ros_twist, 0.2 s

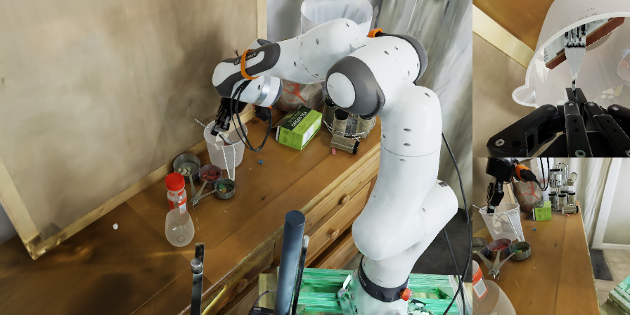R 451 451 104, -1 44 -90, -100 -3 0, 5. Camera -651 330 1091, 71 3 -71, 5 -100 0

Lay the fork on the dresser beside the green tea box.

twist: {linear: {x: -0.004, y: -0.007, z: 0.096}, angular: {x: 0.00, y: 0.00, z: 0.00}}
gripper: {position: 0.000}
